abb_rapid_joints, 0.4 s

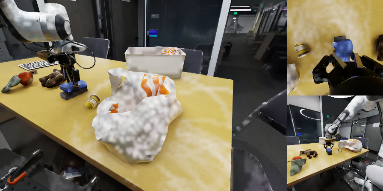R joints 18 22 12 -119 -9 141 52, 512 291 49, 0 1 -100, 29 96 1, 56. Camera 52 -302 336, 81 36 -46, 41 -91 1
MoveAbsJ [17.5,22.2,12.1,-119.2,-8.5,141.3,52.0], vmax, fine, tool0;
g_MoveTo 55.8;

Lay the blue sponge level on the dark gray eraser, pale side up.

MoveAbsJ [17.5,22.2,12.1,-119.1,-8.6,141.1,52.0], vmax, fine, tool0;
g_MoveTo 82.8;
